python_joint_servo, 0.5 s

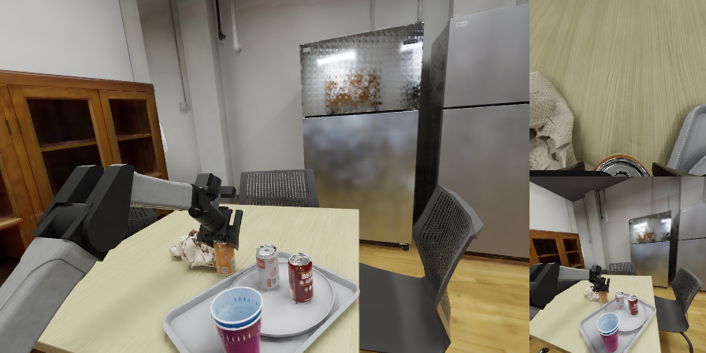R joints -3 147 123 -21 0 0, 632 -39 77, 71 -5 -70, -6 -100 0, 73. Camera -31 -349 452, 94 24 -23, 23 -97 -8
arm.servo_j([-0.060, 2.559, 2.150, -0.363, 0.004, -0.001])
arm.gripper.move(0.073)

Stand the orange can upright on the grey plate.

arm.servo_j([-0.060, 2.564, 2.151, -0.362, 0.004, -0.001])
arm.gripper.move(0.072)
